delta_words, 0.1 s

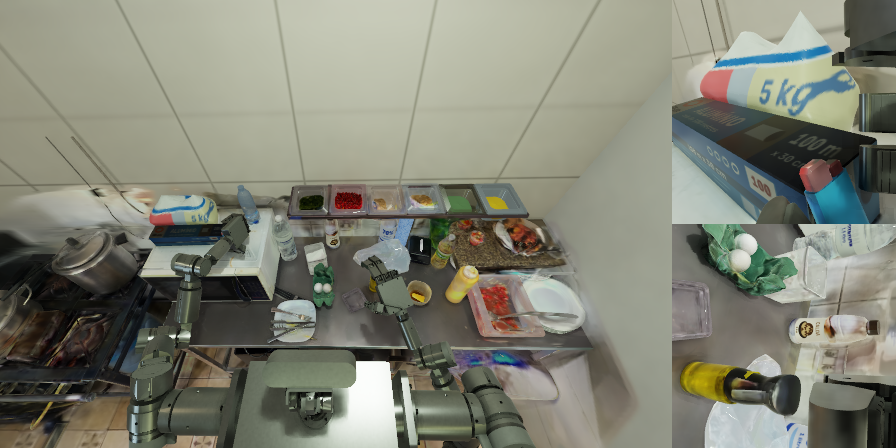R 107 925 459, -44 78 45, -20 40 -89, 122, tips -60 -29 152, -100 -166 147, -78 -189 142, -6 -90 63. L -514 898 711, -88 45 15, 11 -12 99, 36, tips -57 86 125, -62 128 121, -38 152 127, -11 105 33. Camera 1267, -2 77 64, 100 3 0

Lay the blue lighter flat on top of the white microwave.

R left 1 down 2 away 1 tipaway 0 open 2t501499500i500501500m500500500r500500500 L left 2 up 1 tipright 6 open 2t500500500i500500500m500499500r500500500
